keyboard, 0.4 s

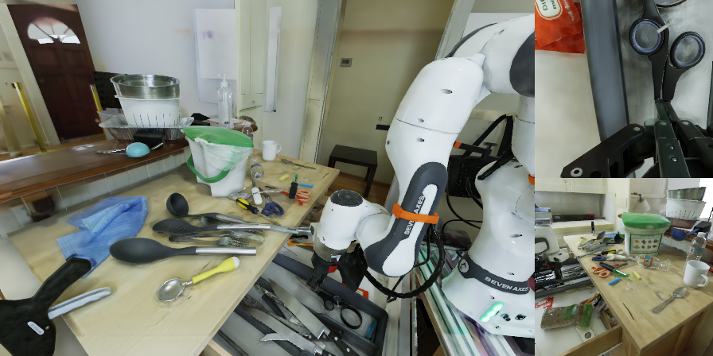R 177 595 443, -6 100 5, -63 0 -78, 3. Camera 440, 2 44 90, 100 -5 0

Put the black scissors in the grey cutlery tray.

> f4 x3
